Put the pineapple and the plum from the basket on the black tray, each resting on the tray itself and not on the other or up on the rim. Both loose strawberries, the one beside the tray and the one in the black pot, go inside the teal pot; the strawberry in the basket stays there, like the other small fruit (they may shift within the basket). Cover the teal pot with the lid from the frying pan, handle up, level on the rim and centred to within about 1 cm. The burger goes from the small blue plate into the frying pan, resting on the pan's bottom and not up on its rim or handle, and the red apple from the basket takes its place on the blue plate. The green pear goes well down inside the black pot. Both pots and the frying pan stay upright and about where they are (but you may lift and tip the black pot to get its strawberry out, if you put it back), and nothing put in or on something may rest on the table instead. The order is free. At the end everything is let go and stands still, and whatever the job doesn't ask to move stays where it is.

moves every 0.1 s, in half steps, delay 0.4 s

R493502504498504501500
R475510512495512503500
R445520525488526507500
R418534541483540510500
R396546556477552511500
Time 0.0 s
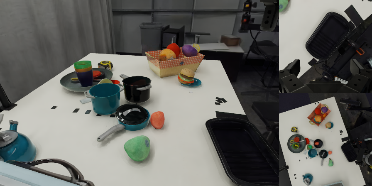C529 R563518341502600500582499557085

R380558573470560513500
R371570588466568513500
R367580601461574513500
R371590613459578513500
R380598619454578513500
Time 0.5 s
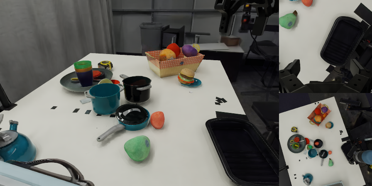C529 R548524349494599489594510533085

R392604624453576511500
R405606623451572511500
R423602617451568508500
R441598609453562507500
R456588595459552505500
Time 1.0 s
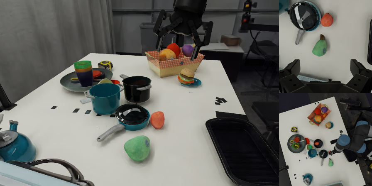C529 R519543373470590469593521471085

R469576578465542507500
R481560558473530505500
R491538536483520503500
R497518515493508500500
R499506503
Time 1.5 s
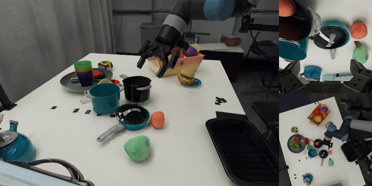C529 R503564398447575460566507426085

R502504499
R502504499
R502504499
R501504497
R501504497
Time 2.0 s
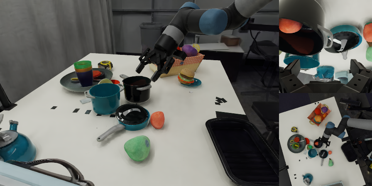C529 R501570404441570459558501418085

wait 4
R502512499498500501460
R500524500498500501460
R499534498500500500460
R499524498500500500472
R501524497500500500486
R500526500
R500534500
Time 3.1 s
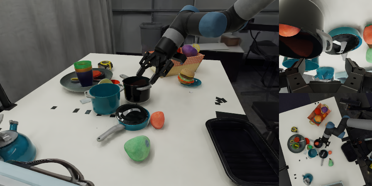C529 R501573404441569458558500418061

R500534500
R502530499
R500518500500500500460
R500508500500500500460
R500500500500500500462
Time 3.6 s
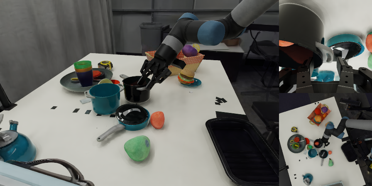C529 R501579404441569459558500418040

R500500500500500500476
R500500500500500500476
R500498500500500500476
R500498500
hold
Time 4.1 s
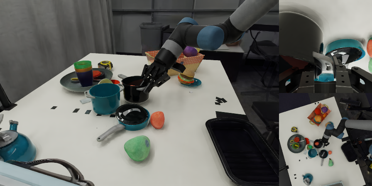C529 R501582403441569458558500418024

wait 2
R501486502
R501476502
R499466503
R499464503
R499472503
R495474503509496492490
R489474504517492485490
R489476504516494488490
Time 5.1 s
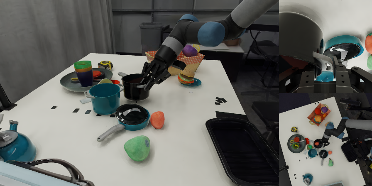C529 R501579403441569458558499418024

R489476504515494489490
R489474504515492486490
R490476503513492487490
R489476502515492486490
R488474503518492487490
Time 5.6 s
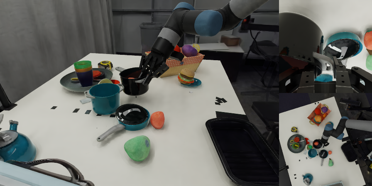C529 R500574404448576462560501420024

R488474503516494488490
R486480504519492484490
R481482504523488480490
R474478506530484473490
R474480506530484473490
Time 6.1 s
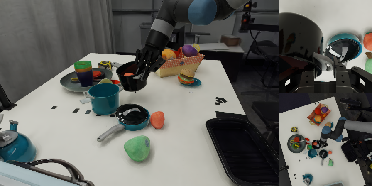C529 R498569404459585469565504424024

R473480505529486471490
R473482505529484471490
R474482504529486471490
R474482506530484473490
R475482505530484473490
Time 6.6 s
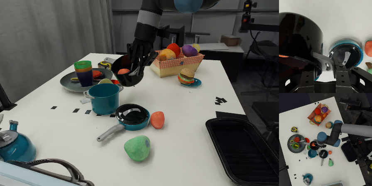C529 R494565405477596483573506432024

R474482506530484473490
R483490503519490482490
R489496502509496492490
hold
hold
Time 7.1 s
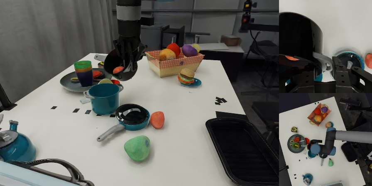C529 R488561406500600505582503442024

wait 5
R494502490509500492490
R487504482520500486490
R485504479525500483490
R486504480525500483490
R487504478525500483490
R485504479523500484490
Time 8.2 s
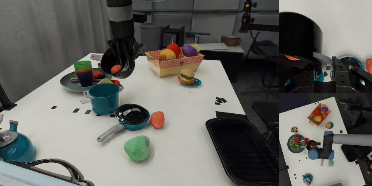C529 R486560406507599515584502445024

R484506477523500484490
R484506477524500481490
R487504478524500481490
R488508479523500484490
R486514480525500483490
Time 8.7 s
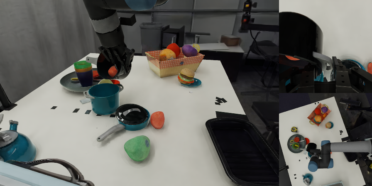C529 R483561401520592533584501446024

R487516482523500484490
R487514482523500484490
R490514483521500485490
R487516482523500484490
R491510489516500488490
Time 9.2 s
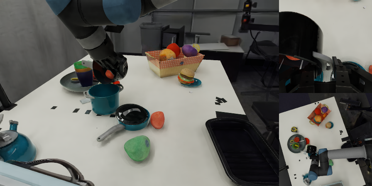C529 R480563396532581550584500446024

R494510490513500490490
R495512491511500491490
R495516491513500490490
R493514492514500492490
R496512493512500493490
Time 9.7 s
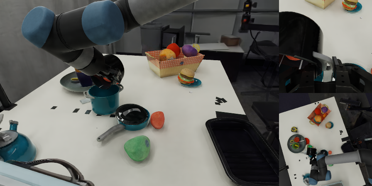C529 R477566393540568562584500446024

R496510493510500494490
R497510495511500491490
R496508493513500490490
R497506495515500489490
R498504497510500494490
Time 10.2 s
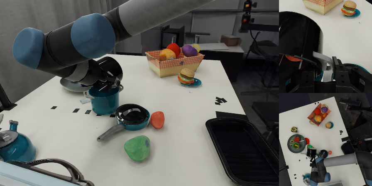C529 R476569391544559568584500446024

R498504497510500494490
R498504497510500494490
R497506495511500491490
R498504497509500492490
R499504498506500494490
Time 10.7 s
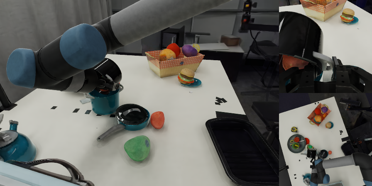C529 R475570390548549573584499446024

R500502500509500495490
R501504502512500493490
R501502502512500493490
R502502503509500492490
R502500503508500493490
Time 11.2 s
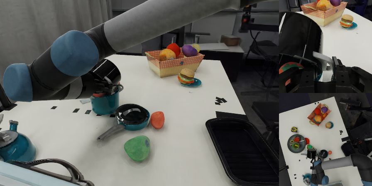C529 R475571389550542576584498446024

R503502505509500495490
R502502503507500496490
R502502503505500497490
R502500503504500495490
R503498505507500496490
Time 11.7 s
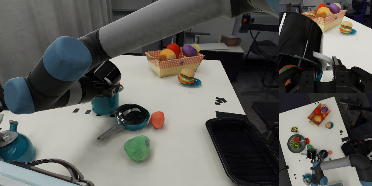C529 R475572390552533579584498445024

R503498505507500496490
R503500505505500497490
hold
hold
hold
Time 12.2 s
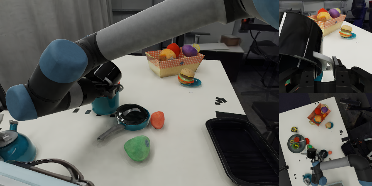C529 R476571391553527580584498445024

hold
R503490505490500506490
R508480509479500515490
R508476509477500516490
R508474509475502517490
R507474512475502517490
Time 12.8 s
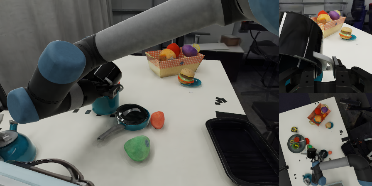C529 R476572391553526581584498446024

R509474511475500517490
R511478515474500520490
R514480515469500523490
R517478520464500526490
R517476520463500524490
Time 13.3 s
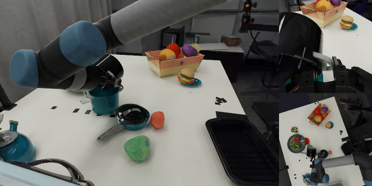C529 R477567393549547574584498445024

R517476520464500526490
R516476519464500526490
R517482520466500525490
R518488522467500522490
R520492523467500522490
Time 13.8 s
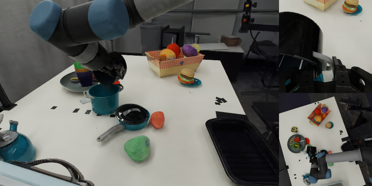C529 R480563397538571559584500446024

R519492521468500524490
R518492522469500523490
R518494522469500523490
R518492522469500523490
R518492522468500524490
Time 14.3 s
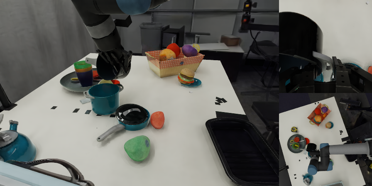C529 R483561402523590537584500446024

R520500511469506525490
R524508502470510527490
R526514494471516529490
R525514495471516529490
R526514494471516529490
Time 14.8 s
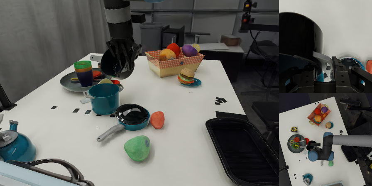C529 R487561407506599513583502445024

R525514492471514529490
R525512492471514529490
R524512493469514530490
R525512495469516530490
R525512495471516529490
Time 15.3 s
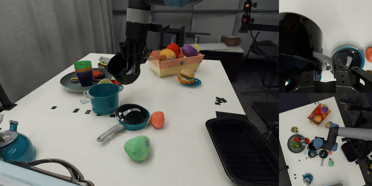C529 R492564406485598490576505435024

R520516495473514525490
R518520494478510522490
R510516497485506514490
R512518497487506513490
R511522498483508515490
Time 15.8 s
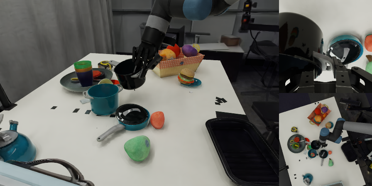C529 R497568405461587471566504425024

R511518498488508514490
R510520497486508515490
R511522496484508516490
R510520497485506514490
R505520497494504506490
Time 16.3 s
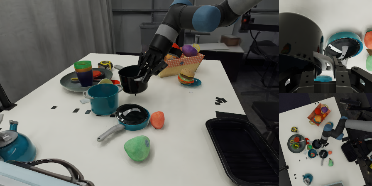C529 R500573404449577462561502421024

R502524499
R503534498
R502524499
R502518496
R501514497
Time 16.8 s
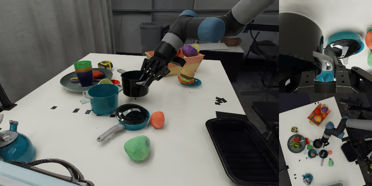C529 R501577404441570459557500418024

R501510497498500501518
R502506499498500501518
R501500497500500500518
R502500499500500500511
hold
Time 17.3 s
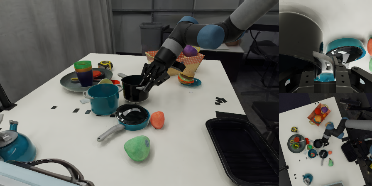C529 R501582404441570459557500418024

hold
hold
hold
hold
hold
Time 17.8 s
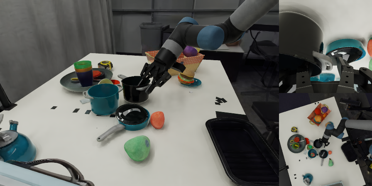C529 R501582404441569459557500418042

hold
R500488500
R500476500
R500474500
R498472501500500500528
R498470501500500500528
R498462504500500500526
R499462503500500500515
R498462504
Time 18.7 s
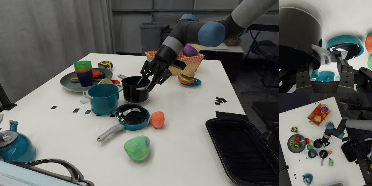C529 R501579403441569459557500418043

R498470501
R498470504
R499468503
R498464504
R498464504
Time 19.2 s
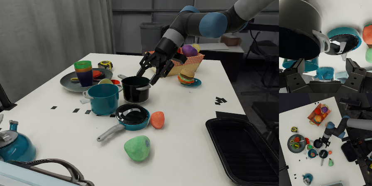C529 R501572403441569458557499418070

R498464504
R498468501
R498480501
R498492504
R498496504
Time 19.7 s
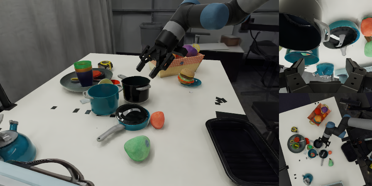C529 R501565403441569458557499418070

R498498504
R498498501
hold
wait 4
R500504496501500497500
R501514481500502488500
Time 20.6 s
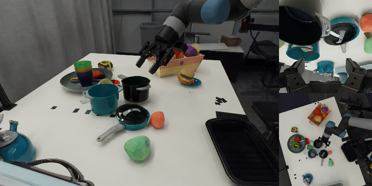C529 R501562404441569459557500418070

R503530461500504477500
R506544443500508465500
R511552431504512456500
R515556424507516449500
R520554423512520446500
R525550428515522447500
R529544434522526450500
R530536441527526456500
